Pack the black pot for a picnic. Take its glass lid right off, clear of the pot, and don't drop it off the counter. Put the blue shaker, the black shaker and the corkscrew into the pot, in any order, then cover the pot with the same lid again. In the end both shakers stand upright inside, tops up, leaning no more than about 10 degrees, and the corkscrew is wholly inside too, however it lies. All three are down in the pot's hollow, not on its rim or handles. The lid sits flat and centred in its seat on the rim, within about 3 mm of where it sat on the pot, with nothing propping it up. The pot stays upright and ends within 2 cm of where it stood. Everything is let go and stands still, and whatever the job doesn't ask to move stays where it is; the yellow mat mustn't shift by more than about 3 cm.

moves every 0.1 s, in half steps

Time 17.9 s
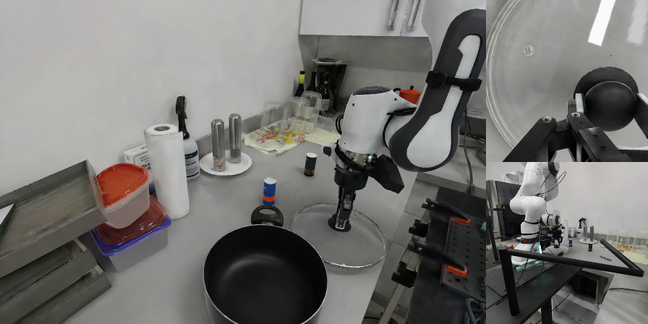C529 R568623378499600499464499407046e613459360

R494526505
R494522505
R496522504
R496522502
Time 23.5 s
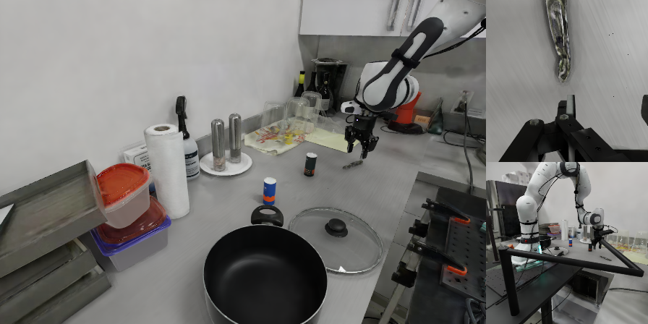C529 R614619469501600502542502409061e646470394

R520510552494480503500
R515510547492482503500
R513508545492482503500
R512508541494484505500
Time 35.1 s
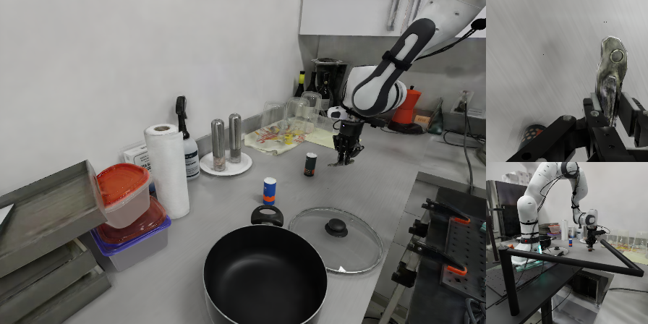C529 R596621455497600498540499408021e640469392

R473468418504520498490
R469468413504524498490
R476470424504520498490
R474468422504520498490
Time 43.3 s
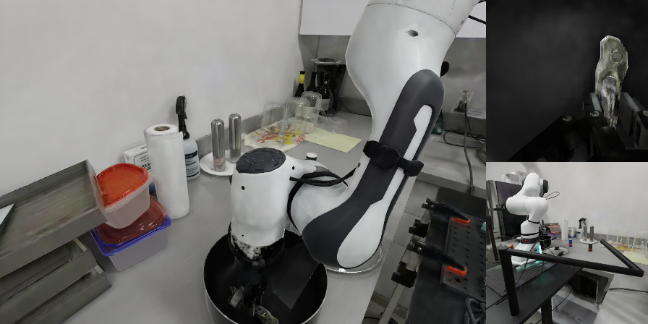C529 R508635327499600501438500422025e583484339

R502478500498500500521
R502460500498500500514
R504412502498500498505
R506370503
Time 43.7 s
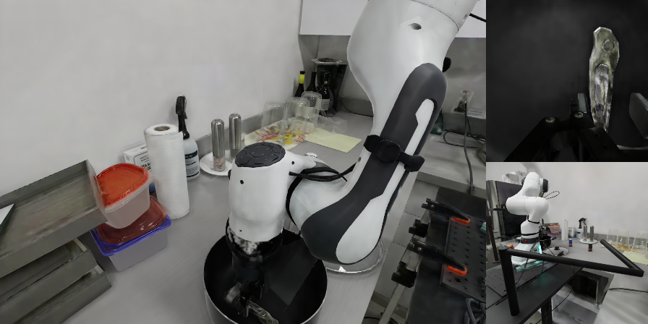C529 R506631327497600501437499422042e585481339

R521342524
R535328545
R542372540497498494508
R550410553497498494508
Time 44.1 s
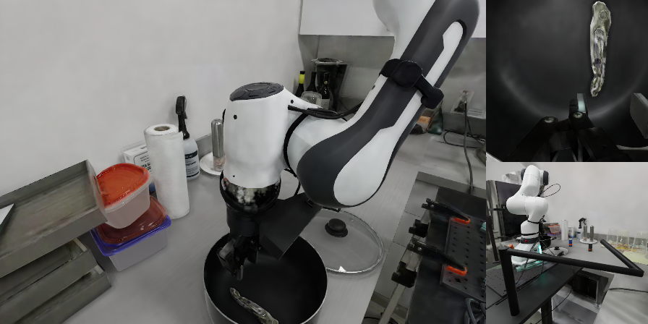C529 R504611333496600502436499423047e594470341

R555444561497498492506
R554460571495498492500
R546468558495498492500
R543472562495496494500
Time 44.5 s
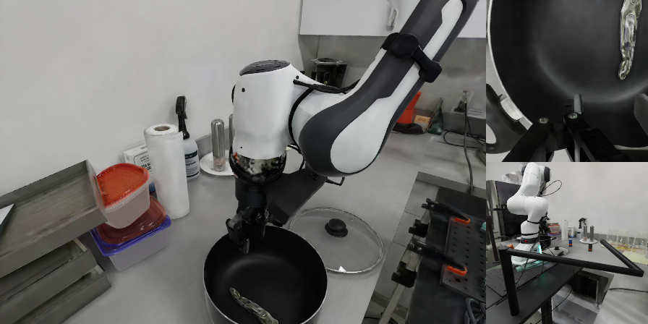C529 R507606344497600503436500423050e598466345

R543476566495496494500
R544480574495496494500
R538482560493496495500
R537482567495496494508
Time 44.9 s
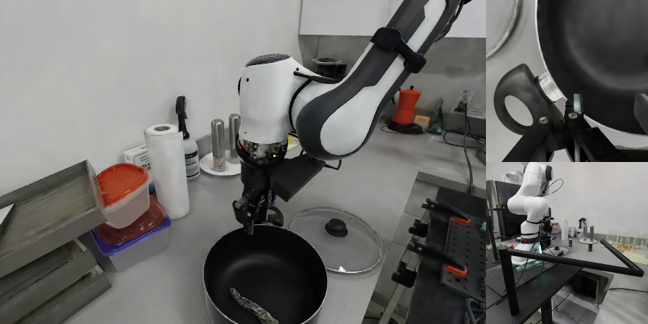C529 R510605356497600503436500423051e601465349

R537484568495496494508
R538484576496496496506
R537484563496498496500
R535484567496498496500
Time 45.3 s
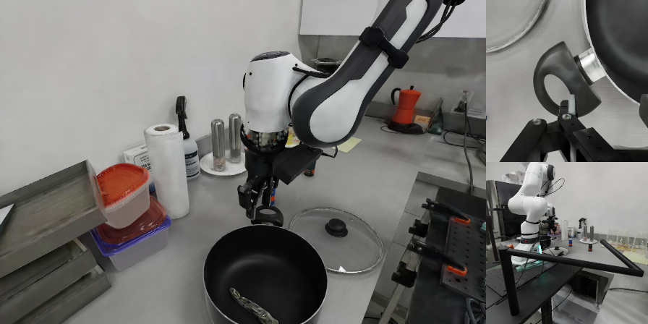C529 R512605368498600503436500423058e602465353

R535484569496498496500
R534484577496496496500
R531484563496496496500
R529484567496496496508
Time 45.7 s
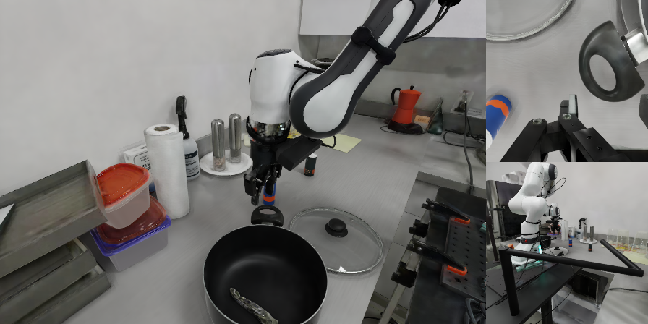C529 R515605380498600503436501423058e604465357

R525484570496496496508
R524482580496496496506
R519484564494498497500
R519486568494498497500
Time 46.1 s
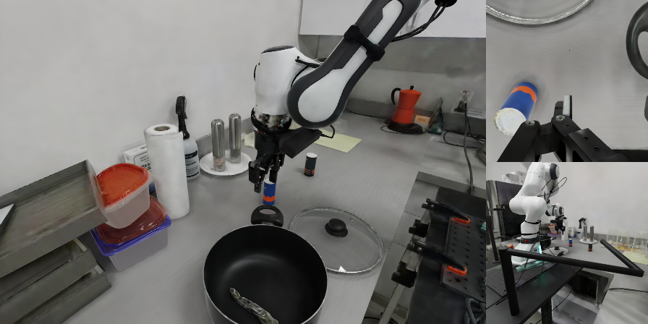C529 R518604391498600503436501423066e605465360

R517490571494498497500
R518494581494496497500
R515496565494496497500
R513502563494496497506
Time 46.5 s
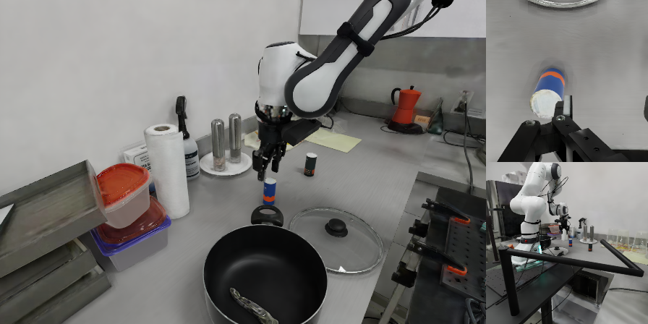C529 R521603403498600504436501423066e607465364

R510506555494496497506
R507508552494496497505
R507508546494498497500
R504506540492498497500
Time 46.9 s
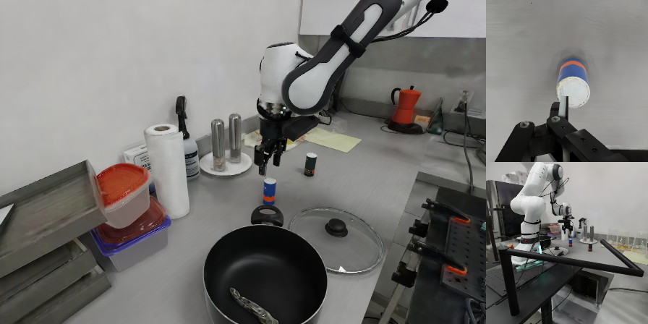C529 R523604412498600504436502423072e607467367

R503504530492496497500
R502506522492496497500
R502508516494496499500
R501510512494498499500
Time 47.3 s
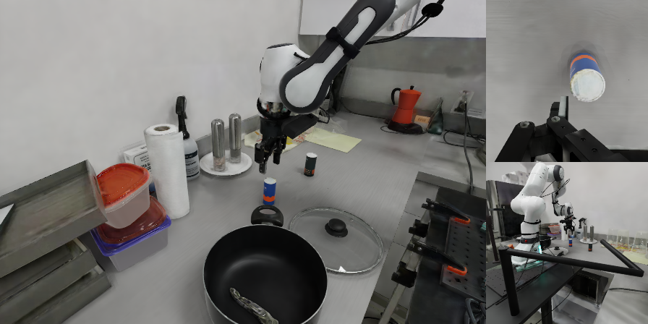C529 R523604416499600504436502423072e606468369

R501512512494498499500
R501512514494496499500
R501510512494496499500
R501506508494496499500
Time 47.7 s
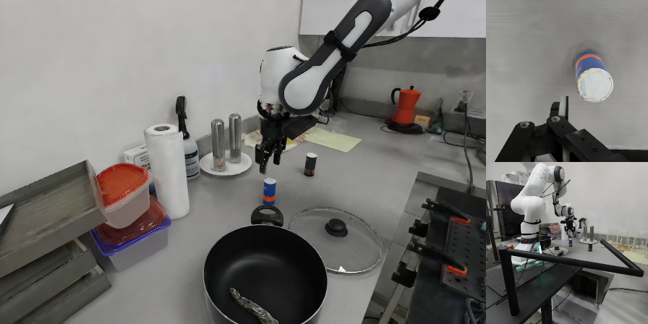C529 R524606418499600503436502423072e606469370

R498502504494498499500
R498500500494498499500
R498500498494498499500
R500500498494498499500
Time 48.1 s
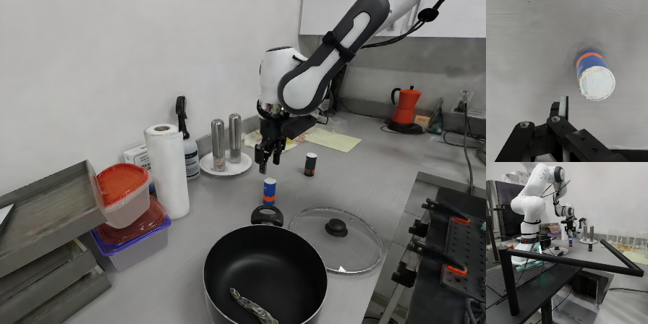C529 R523606419499600503436502423072e606470370

R500500498494498499500
hold
hold
hold
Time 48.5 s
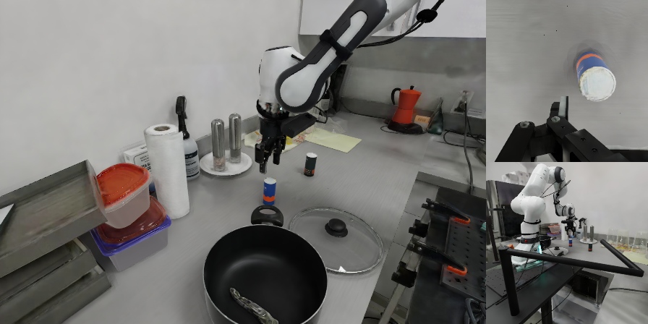C529 R524606419500600501437501422072e605470371

R500500496
R500500496
R500500496
hold
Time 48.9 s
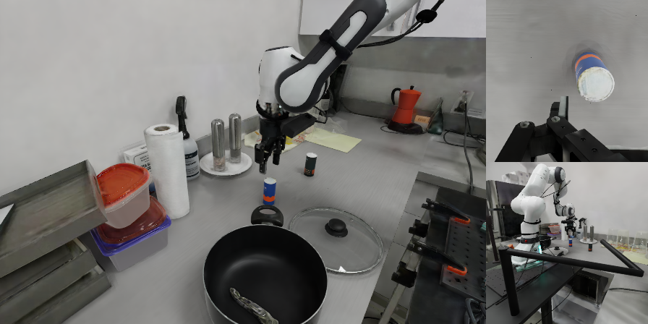C529 R523606418500600501437500422072e605471371

hold
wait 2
R502520500
R504540500
R504562500
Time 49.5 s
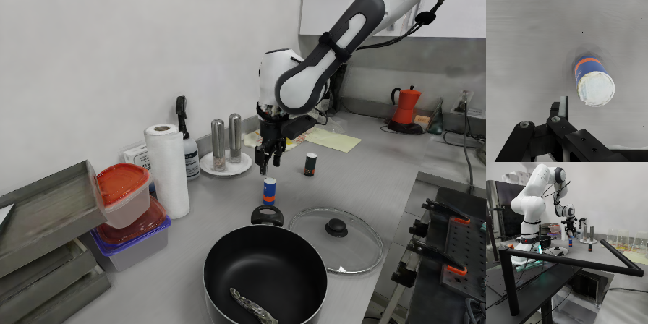C529 R524609418500600500437500422072e605472372

R500578504500500502500
R495576507
R491570511
R489552513
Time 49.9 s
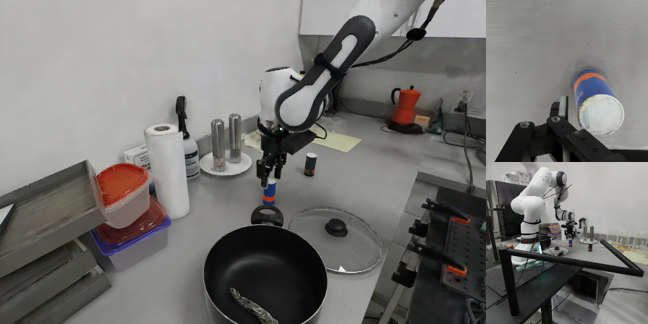C529 R525619416501600498437499423072e602477374

R490536515
R490522515504498504500
R492512515504498504500
R493508515506498503500
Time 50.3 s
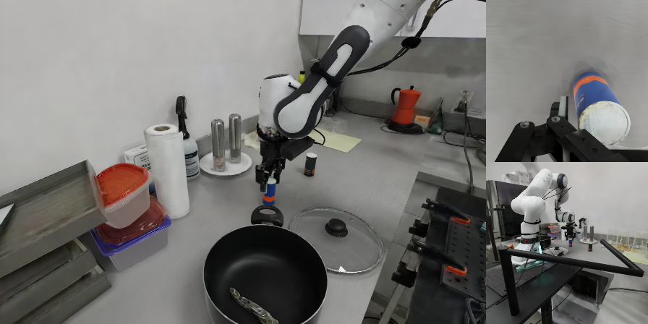C529 R525623417501600497437498423072e600480376

R493506515506498503500
R493506513506498503500
R495506513506498501500
R495504513506498501500
R495504513506498501500
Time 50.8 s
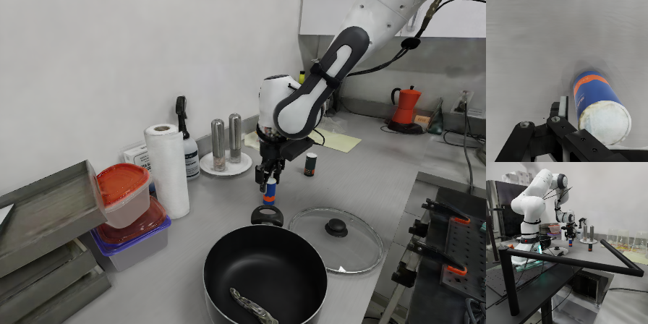C529 R525623417500600497437498423072e600480376

R495504513506498501460
R497504512506498501460
R499504508504498502460
R498502504502500500460
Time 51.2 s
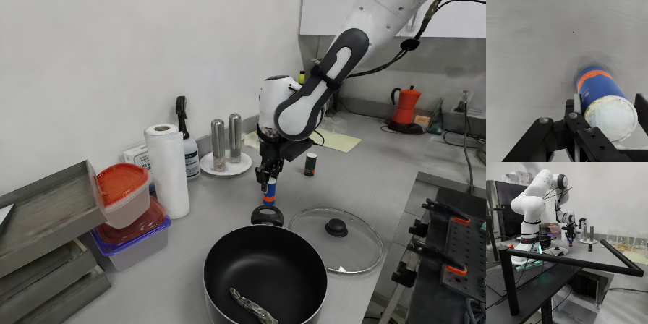C529 R524624418499600499437499422046e600480376

R498500500502500500460
R498500498502500500460
R498500498500500500460
R500500498500500500460
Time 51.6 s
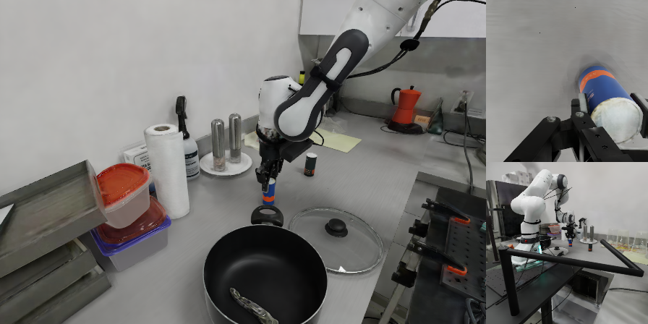C529 R524624419500600500438500422041e600480376

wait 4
R500486498
R500474498
R500444498
R500414498
R504406498
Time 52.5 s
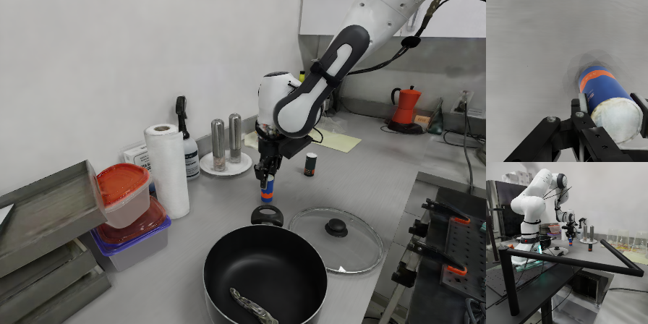C529 R522620420498600501438500422041e600479375

R511410491
R517434486
R520458482496502496490
R522476480494502497490
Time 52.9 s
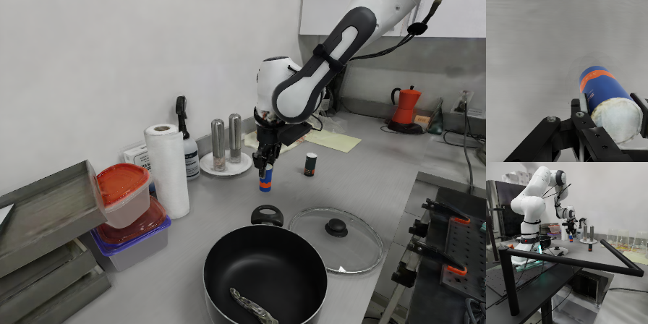C529 R521612421498600502438500422041e603475373

R524484477494502497490
R522484480494502497490
R520482480494502497490
R516480484
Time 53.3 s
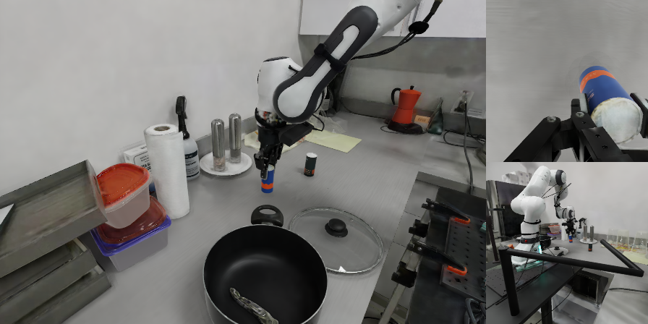C529 R523612420499600501437500422041e603474373

R511482489
R508488495
R506496499
hold
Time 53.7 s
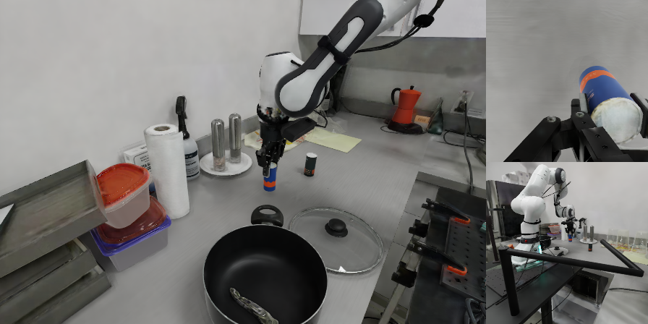C529 R524609418500600499437499423041e605472372

R498506502
R496506500
R494504501
R494504503
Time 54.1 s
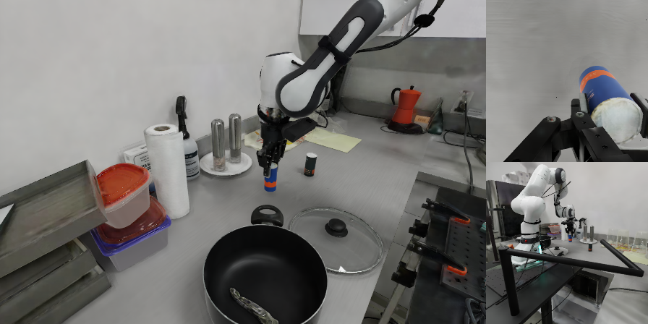C529 R525610418500600499437499423041e605472372

R494504503
R494504503
R494504505
R494504505
R494504505
R494504505
R494504505
R494504505
R494502505
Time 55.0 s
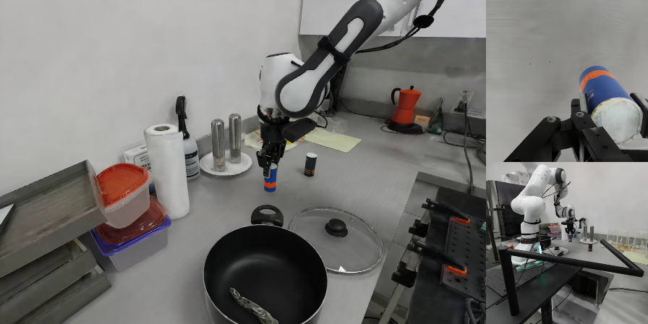C529 R524610418500600499437499422041e605472372

R496502502
hold
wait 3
R500480500
R500462500
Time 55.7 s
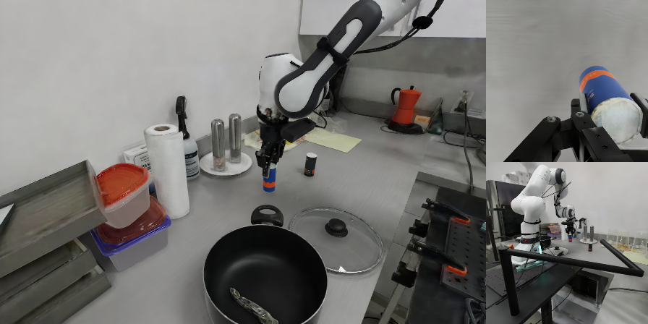C529 R524610419499600499437499422041e605472372

R500420482
R506382463
R511380432
R519394410
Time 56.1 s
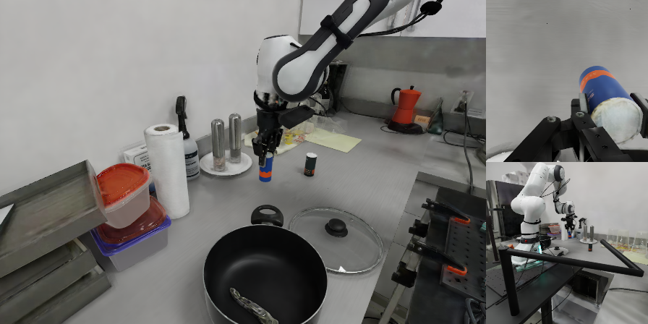C529 R520598416497600500438498422041e608467369

R529418394
R535448412499502494490
R537468410499504494490
R536478406501504494490
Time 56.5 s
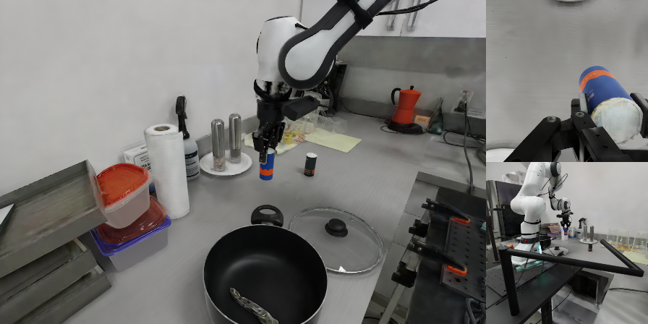C529 R520591404498600499439498421041e611461362

R533482396502506496490
R531482412502504496490
R527482413
R527482413
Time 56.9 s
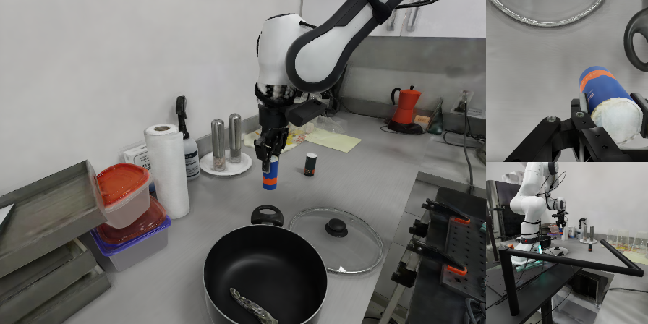C529 R521590391499600498439498421041e613458358

R526484405504506500490
R524484421504506500490
R526484417504506500490
R525484415504504500490
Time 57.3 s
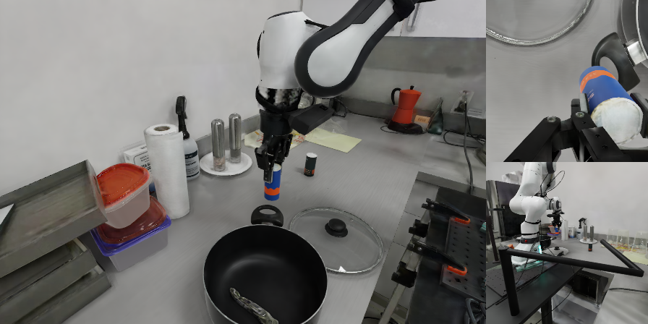C529 R521590379500600498439498421041e614456354

R524486407
R524486425504504502490
R524486421504504502490
R524484419504504502490
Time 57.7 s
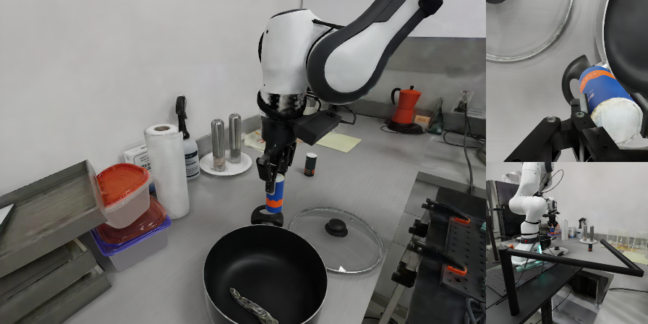C529 R521590367499600498439498421041e615455350

R523484409504504500490
R522484425504504500490
R522488423506506499490
R524492423506506501490
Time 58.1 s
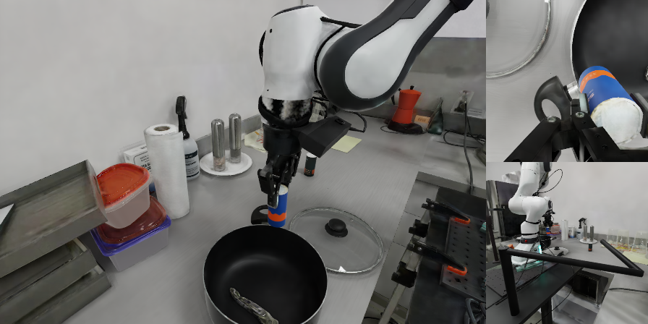C529 R521589354500600497439498421041e615454347

R523496413506504501490
R523496431506504501490
R523510435506504501490
R522524439506504501490
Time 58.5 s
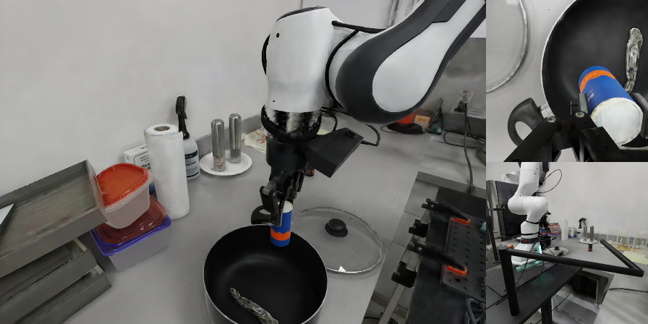C529 R521591342499600497438497421041e615454344

R521538433506502499490
R516534446506502499490
R512554459
R509572473
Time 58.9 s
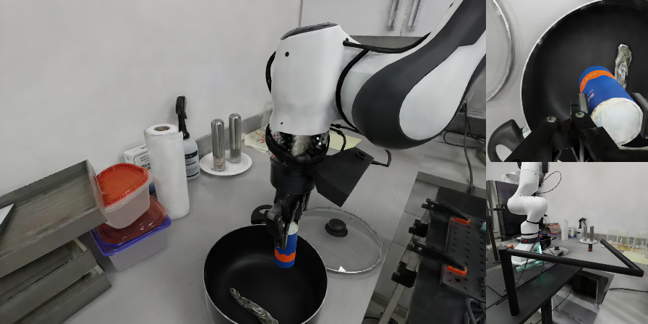C529 R523596334500600498439498421041e612455342

R510588481
R511576489
R510574495
R506566501
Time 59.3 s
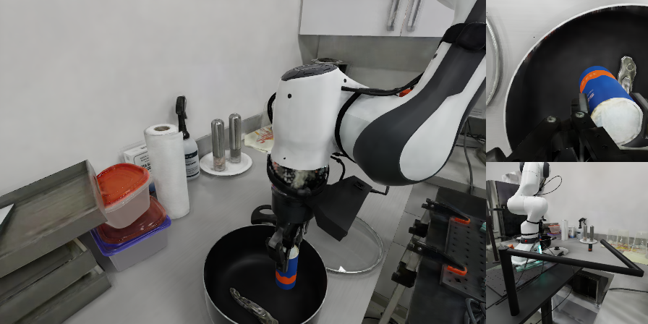C529 R524608331500600497439498421041e605460343

R502560504506504501490
R498554504506502501490
R496546502
R496536502
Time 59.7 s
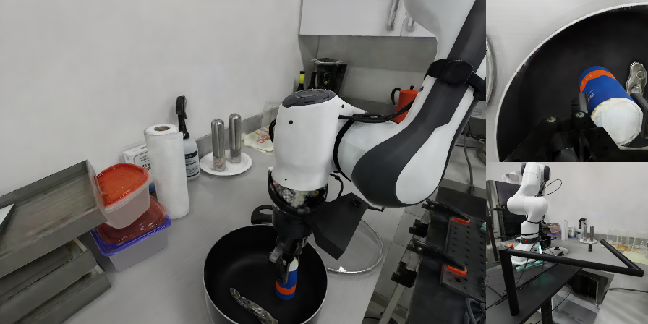C529 R524616332500600498438498421041e600464344

R496528502
R496524502
R498520502
R498520502
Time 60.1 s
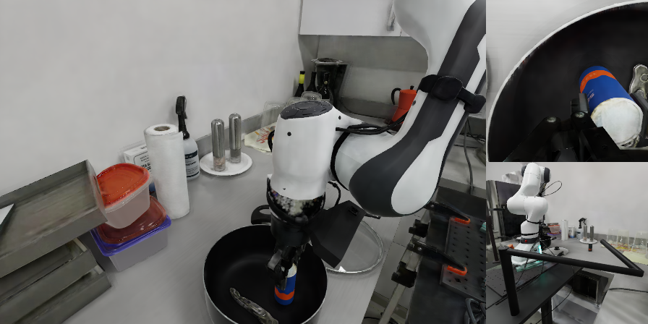C529 R524620331500600498439498421041e597467344

R498520502
R498518504
R498514504
R500508504
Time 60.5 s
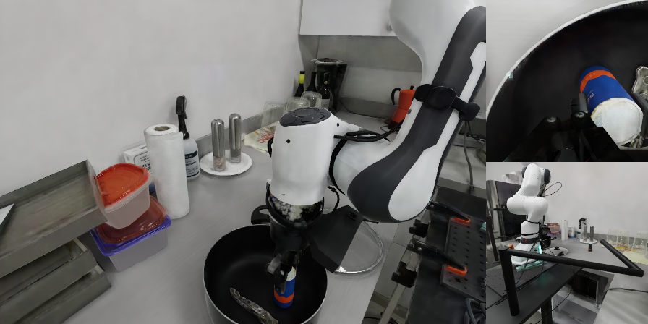C529 R524622331500600498439498421041e596468344

R500504502
hold
hold
hold
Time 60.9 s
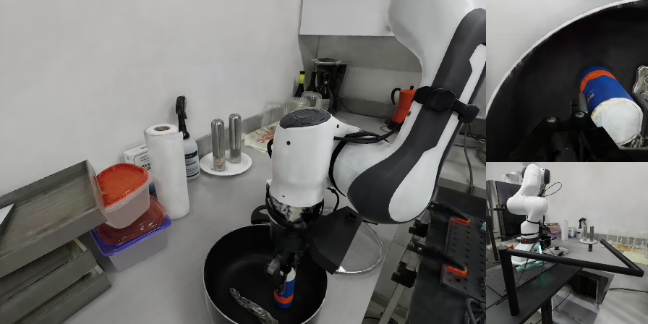C529 R524622331500600499438499421041e596468343

hold
hold
hold
hold
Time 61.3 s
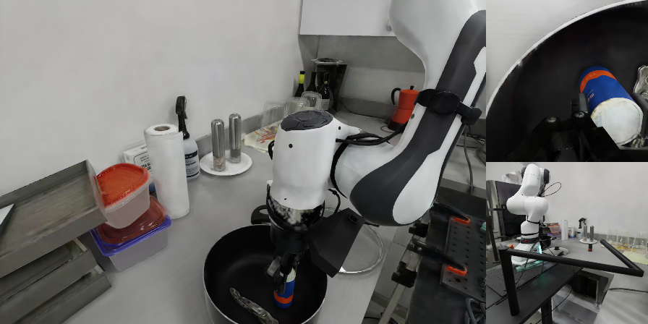C529 R524622332499600500438500422041e595468343

hold
hold
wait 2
R500496500498500500518
R500496500498500500518
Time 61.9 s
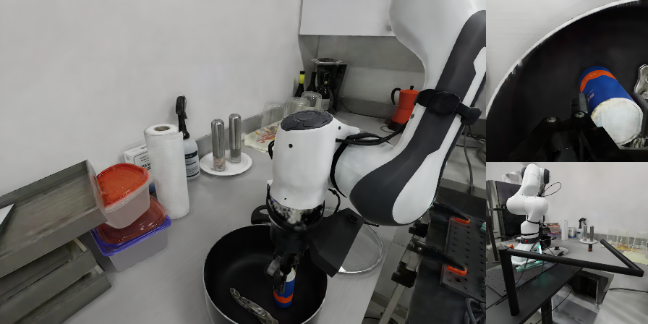C529 R524622332499600500438500422044e596468343

R500476502498500500518
R502456502498500500512
R507412511
R516374520
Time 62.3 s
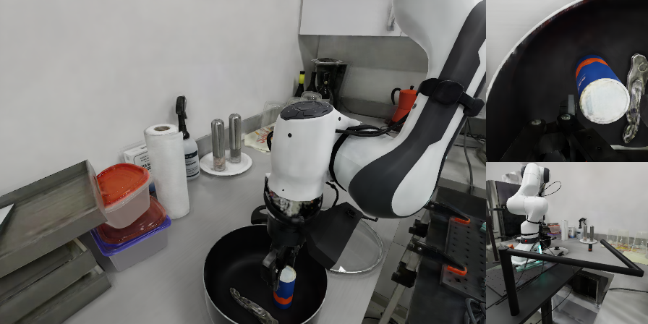C529 R521617332497600500437498422059e599466343

R538368558
R558374592499498494500
R572416607499498494500
R573454603497498494500
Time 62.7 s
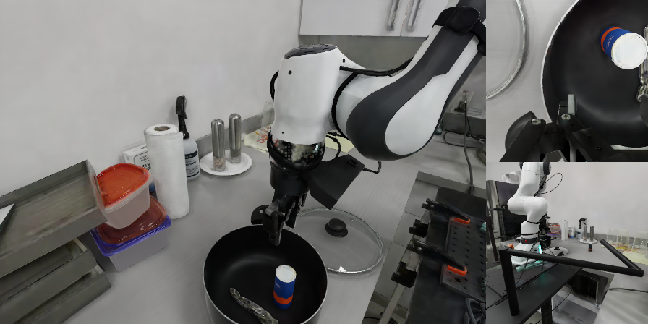C529 R524600346497600502436499423059e610457345

R570482589497498494500
R559496560495496494500
R550500559495496494500
R547500563496496496500
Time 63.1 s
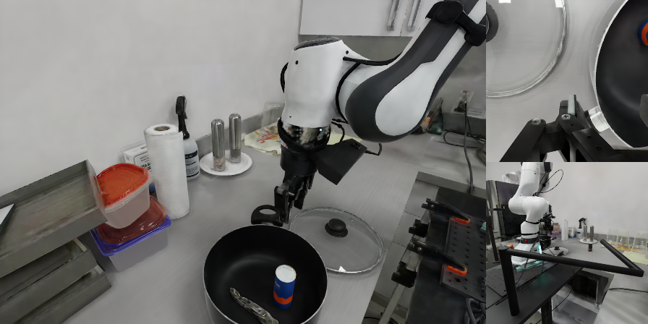C529 R530600358498600501437500423059e615454348

R546500576
R541498566
R541498568498498498505
R542500570496498498505
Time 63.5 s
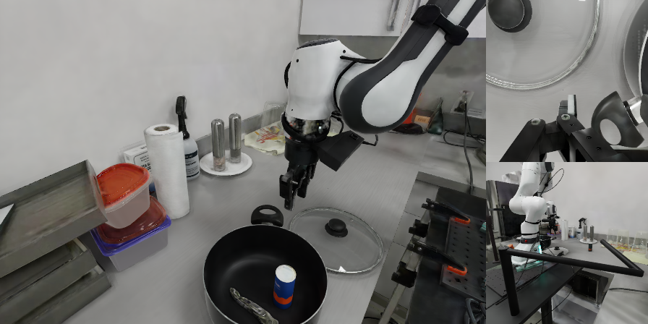C529 R534600370499600501437501423062e616454351

R542500576
R539500564
R537500567
R537502568
